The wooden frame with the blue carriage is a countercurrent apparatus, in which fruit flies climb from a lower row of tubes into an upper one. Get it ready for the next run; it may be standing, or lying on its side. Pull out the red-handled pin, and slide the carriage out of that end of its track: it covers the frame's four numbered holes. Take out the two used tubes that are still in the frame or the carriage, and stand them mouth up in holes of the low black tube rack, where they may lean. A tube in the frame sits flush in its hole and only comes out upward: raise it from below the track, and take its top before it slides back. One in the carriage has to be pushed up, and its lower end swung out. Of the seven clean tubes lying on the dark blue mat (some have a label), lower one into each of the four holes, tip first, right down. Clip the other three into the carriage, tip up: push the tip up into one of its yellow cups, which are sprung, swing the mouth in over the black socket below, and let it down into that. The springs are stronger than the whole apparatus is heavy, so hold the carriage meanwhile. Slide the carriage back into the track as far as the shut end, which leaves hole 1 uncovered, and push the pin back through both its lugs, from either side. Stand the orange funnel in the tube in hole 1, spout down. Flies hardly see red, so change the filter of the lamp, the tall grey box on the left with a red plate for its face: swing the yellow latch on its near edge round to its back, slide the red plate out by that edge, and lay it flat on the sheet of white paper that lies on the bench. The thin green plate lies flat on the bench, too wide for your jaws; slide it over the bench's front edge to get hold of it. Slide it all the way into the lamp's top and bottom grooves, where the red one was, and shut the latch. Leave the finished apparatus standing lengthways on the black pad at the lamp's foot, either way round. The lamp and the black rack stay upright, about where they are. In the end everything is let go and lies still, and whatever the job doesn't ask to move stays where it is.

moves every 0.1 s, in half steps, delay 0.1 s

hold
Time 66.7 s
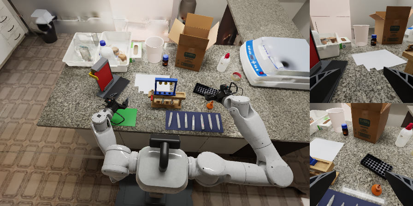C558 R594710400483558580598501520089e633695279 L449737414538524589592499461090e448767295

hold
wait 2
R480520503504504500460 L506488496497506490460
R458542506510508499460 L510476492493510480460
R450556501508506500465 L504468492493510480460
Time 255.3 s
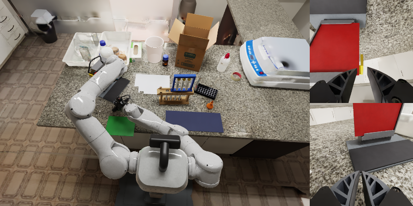C558 R429765419437544564572500570005e538738338 L409712434437570534453500412029e421656340

hold
hold
R483506515 L486518507
R467512530 L475534513498498498500
R473518529 L467540512
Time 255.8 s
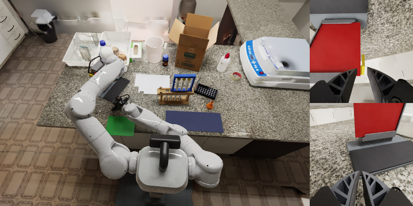C558 R427766421437544564571500570005e535736338 L408714436438570534452501412029e421656340

R483522523 L471536511e508502508
R495518514 L480522505e512492503
R502518504498502496500 L492502500
R508522502 L500496502
R506518500e504494506
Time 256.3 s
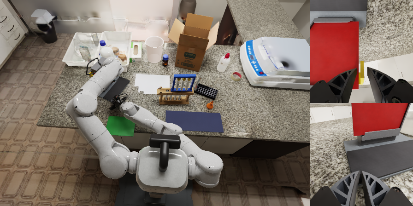C558 R423769425438545564572500570005e528730338 L403719438438571533453500411029e423657342

R510524499496500496500e504494506 L498500500500500500472
R514530501496500492500 L498500500500500500472e514484497
R516534501494502494500 L500500500500500500486e518482497
R516536499494502494500 L500498500500500502495
R516536499496502494500 L500498500500500500495
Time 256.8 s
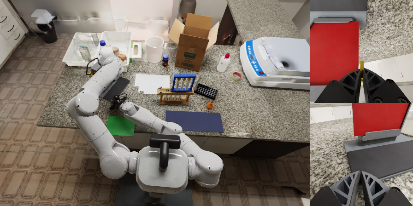C558 R423769425437544564572500570004e528729339 L403719437438571532453500411006e424655341

R516534499496502494500 L500498500500500500495
R516536499494502494500
R516536499494502494500
R518534499494502494500 L498500498500504500495
R500500500500500500500 L500500500500500500495
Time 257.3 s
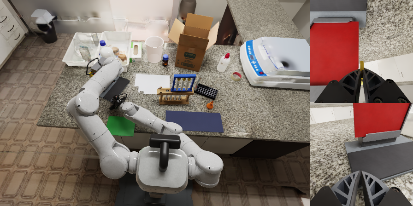C558 R423769424437544564572500570004e528729339 L403719437438571533453499412006e424655341

R500500500500500500500 L500500500500500500495
R506516504
R504510504
R502504500
R502504500
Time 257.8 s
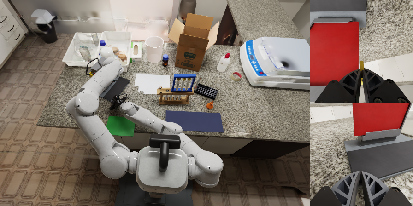C558 R423769424438545564572500570004e528729339 L403719437438571533453499412006e424655341

R502504500
R504510500
R506514500498500498500
R508518500
R510522499496502496500
R510522499 Le512490499
R510520499 L498500498500504500495e508486494
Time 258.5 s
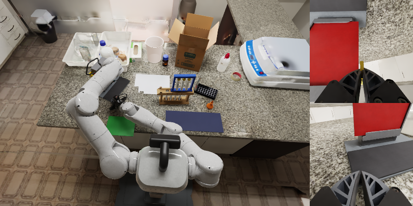C558 R423769424438544564572500570004e528729339 L403719437438571533452500412006e424655341

R510520499 L496500498500508500495
R510520499 L496502496500510500495
R510520499 L494502496500510500495
R510520499 L494502496500514498495
R510520499e506494506 L492502494500516498495
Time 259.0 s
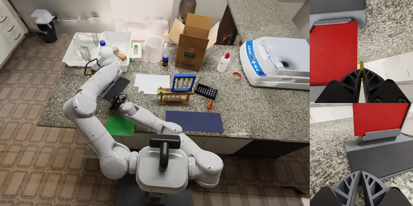C558 R423769424438545564572500570004e528729339 L402719437440571538446499416006e423653338

R510520499e506494506 L494502496500508498495
R510520499
R510522499
R510522499
R510520499
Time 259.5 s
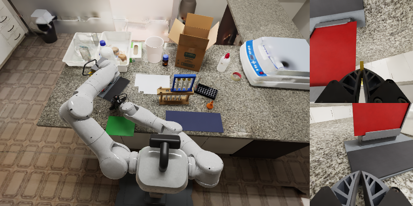C558 R423769424438545564572500570004e528728340 L402719436443571541441499419006e420653335

R510520499
R510520499
R510520499
R510520499 L498502498500506500495
R510520499 L496502498500510500495
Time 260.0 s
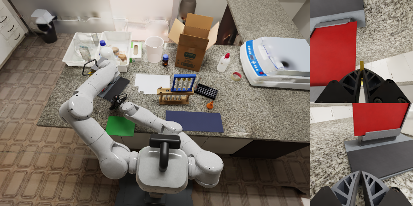C558 R423769424438545564572500570004e528728340 L401719436443571541441499419006e420652335

R510520499 L494502496500512500495
R510520499 L494502496500512500495
R510520499 L494502496500512500495
R510520499 L494502496500512500495
R510520499 L492502496500516500495
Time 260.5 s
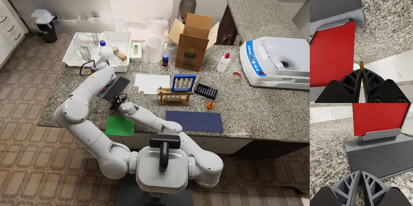C558 R423769424438545564572500570004e528728340 L400719436448571547433499426006e415652330

R510522499 L490502497500518500495
R510520499 L490502497502520498495
R510520499 L490502497502520498495
R510520499 L490502497502518498495
R510520499 L490502499500518498495
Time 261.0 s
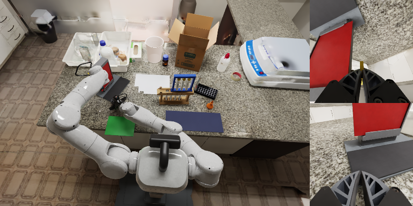C558 R423769424438545564572500570004e528728340 L398719435457571555421499439006e409654323

R512520499 L490502499500520498495
R510520499 L490502499502520498495e469526474
R510520499 L490500499502518498495e469528474
R510520499 L490502499500518498495
R510520499 L490502501500518498495
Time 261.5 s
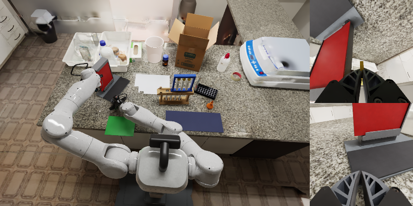C558 R423769424438545564572500570004e528728340 L395719435468571562411499455006e402659317

R510520499 L490500501502518498495
R510520499 L490500501502520498495
R510520499 L490502501500520498495
R510520499 L492502502500518498495
R510520499 L492500502502518500495
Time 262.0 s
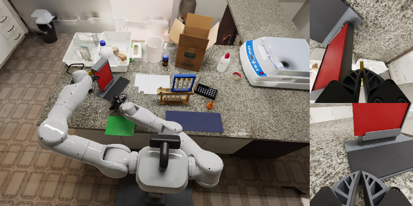C558 R423769424438545564572500570004e528728340 L392719435480572567404499472006e397664312

R510520499 L492500502502518500495
R510520499 L490500503500518498495
R510520499 L490502503500520498495
R510520499 L490502504502520498495
R510520499 L492500504500518498495
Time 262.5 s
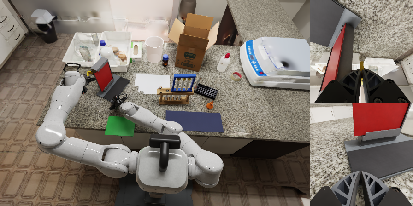C558 R423769424438545564572500570004e528728340 L390719436492571570401499490006e395668310

R510520499 L492500504500518498495
R510522499 L492502504500520500495
R510520499 L492502504500520500495
R510520499 L492500504500518500495
R510520499 L492500504500518500495e513484517
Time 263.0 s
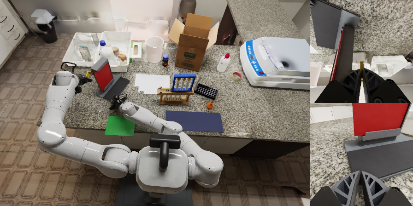C558 R423769424438545564572500570004e528728340 L388719437506571570400500508006e395668312

R510520499 L492502506500520500495e515484523
R510522499 L492502506498520502495
R510520499 L492502506498518500495
R510520499 L494502506498518500495
R510520499 L494502508500520500495
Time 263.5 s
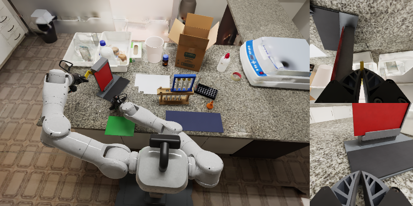C558 R423769424438545564572500570004e528728340 L386719438517571568403500524006e398666317

R510520499 L494502508500520500495
R510520499 L498502506500510500495
R510520499
R510522499
R510520499
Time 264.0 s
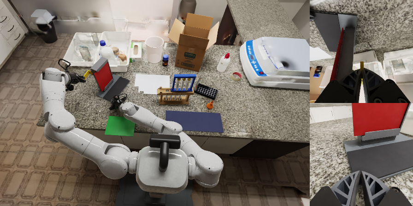C558 R423769424438545564572500570004e528728340 L384720439525571566406500535006e400667323

R510520501
R510520501
R510520499
R512522499
R512522499
R510520499 L502498502
R510520499 L504496504
R512520499 L504496504500502502519
R512520499 L504496504500502502519
R510522499 L504498502502502500513
R510522501
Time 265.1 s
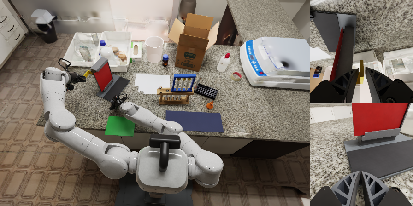C558 R423769424438545564572500570004e528728340 L384719439524571566406499535023e401667323

R510520501
R512520499
R512520499
R516498493
R519476487498500498500
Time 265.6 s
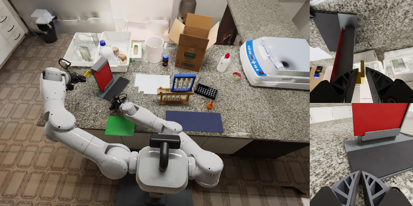C558 R424769424438545564572500570004e530729340 L384719439525571566407500536023e400667323

R529462487502502502537 L495482482
R537456486504504504537 L490466464500498498500
R553474487502506504522 L496472464506494494500
R568486491502510502500e570526506 L506486470509492490500
R564494493502510502500e562520505 L509494474507494490500
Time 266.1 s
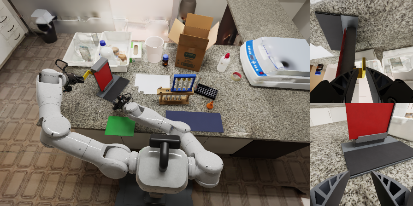C558 R434762421441544567575500566039e543735342 L384715433525569568406501533023e397667315

R562496493506508502500 L515500477509494488500
R568500493504510502500 L519510477513490485500
R574502492504510500500 L525516477513490483500
R548498494502506500500 L523502487511496487500
R550498495502508502500 L520500493511496489500
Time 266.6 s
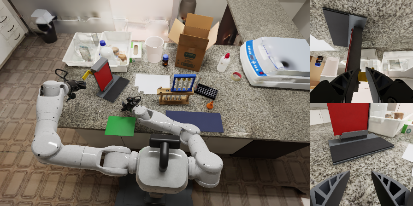C558 R451762419447542574580498559039e558741341 L388719427526561575404509527023e391675301

R562496495504510502500 L518514491511494489500
R574500494504512502500 L521522485511496489500
R550498495502508502500 L511514487508496494500
R550498495502506502500 L510518496506500498500
R564496495504510502500 L514520503510504497500
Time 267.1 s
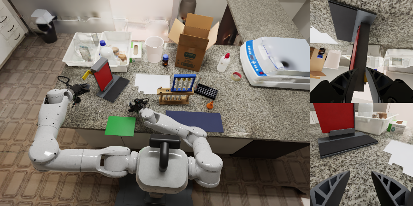C558 R465762417452539578585497553039e568745337 L392721426528550582404514525023e390676295

R576500496504512502500 L518530503512504497500
R550500495504506502500 L512524501506502498500
R552498497504508500500 L510524509506508500500
R564498495504510502500 L511524519510512503500
R574498494504512502500 L515534523510514505500
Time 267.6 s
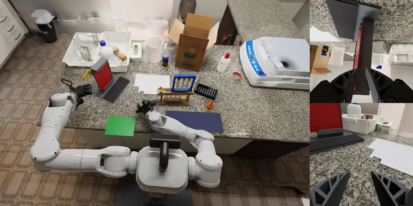C558 R480762416458536583589496546039e579747333 L396726428533542584406511532023e389679296

R552500495502508500500 L511522515508510504500
R550498495502508502500 L511522517508510502500
R564496495504510502500 L511526523510514505500
R576498494504512502500 L513532527510516505500
R552498495504508502500 L509522520508510504500
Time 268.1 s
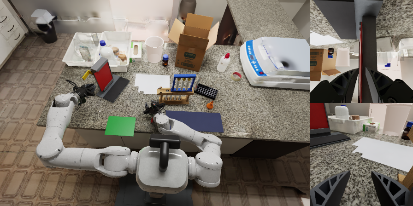C558 R496762414465534588592496538039e590748326 L399732433541536583410502544023e388690301

R552500495504508500500 L504508510
R564498495504510500500
R576498494504512502500
R550498495502508502500
R552498495502508500500e533484484
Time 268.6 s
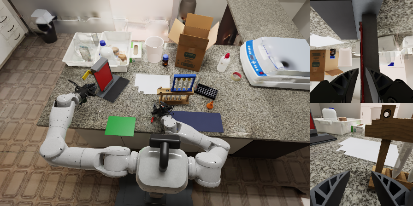C558 R511762413473531591595496530039e600746320 L400734435543534583411500546023e388695304

R564496495504510502500e541480478
R576500494504512500500
R550500495502508500500
R552498495504508500500
R564496495506510502500
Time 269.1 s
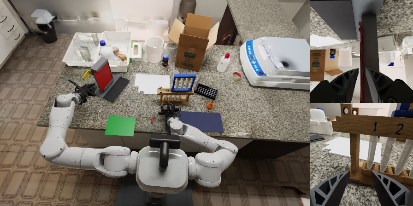C558 R525762412480528594597496522039e608743314 L400734435543534583411500546023e388695304

R576500494504512500500
R552498495502508500500
R552498495502508500500
R564498493504510502500
R576498492504510502500
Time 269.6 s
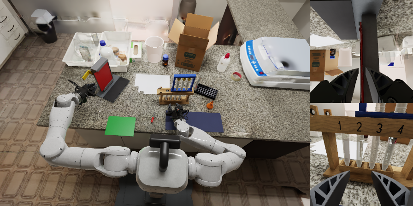C558 R541762410488525596599496514039e615739307 L400734435543534583411500546023e388695304

R550498495504506500500
R550498495504508500500
R562498493504510502500
R576500492504512500500
R550498495502508500500
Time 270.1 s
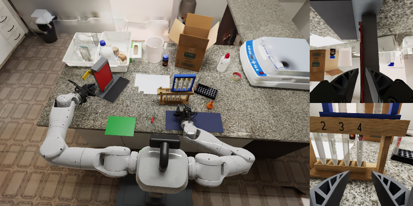C558 R557762409495522597600497505039e622732300 L400734435543534583411500546023e388695304

R550498495502506500500
R562496493504508500500
R576500492504512500500
R550500495502508500500
R552500495502508500500
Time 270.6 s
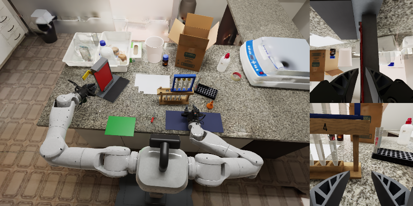C558 R571762407503519598600497497039e627725294 L400734435543534583411500546023e388695304

R564498495504510502500
R576500492504512500500
R552500495502508498500
R552500495502506498500
R564496495504508502500
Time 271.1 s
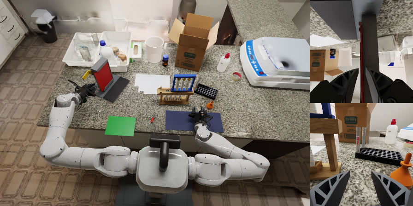C558 R586762406511517598599498490039e630719290 L400734435543534583411500546023e388695304

R574498492504512500500
R550498495504508498500
R542500496502506500500
R542500496502506500500
R538498496502506500500
